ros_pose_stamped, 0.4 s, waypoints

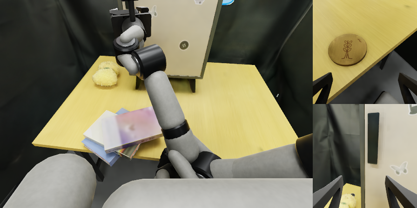R 583 146 477, 95 25 17, 25 -97 0, 56. L 300 -44 75, 58 -65 -50, -74 -67 1, 89. Base. Camera 63 60 614, 70 0 -72, 0 -100 0
right_pose: {position: {x: 0.5828, y: 0.1461, z: 0.4775}, orientation: {x: -0.638, y: -0.083, z: -0.760, w: 0.097}}
right_gripper: {position: 0.0556}
left_pose: {position: {x: 0.2995, y: -0.0443, z: 0.0751}, orientation: {x: 0.793, y: -0.349, z: 0.455, w: 0.207}}
left_gripper: {position: 0.0887}
base: {forward: 0.0000, left: 0.0000, turn_left: 0.000}

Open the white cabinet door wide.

right_pose: {position: {x: 0.5827, y: 0.1459, z: 0.4776}, orientation: {x: -0.638, y: -0.083, z: -0.760, w: 0.097}}
left_pose: {position: {x: 0.2995, y: -0.0443, z: 0.0751}, orientation: {x: 0.793, y: -0.349, z: 0.454, w: 0.207}}
left_gripper: {position: 0.0897}
base: {forward: 0.0142, left: 0.0149, turn_left: -0.021}
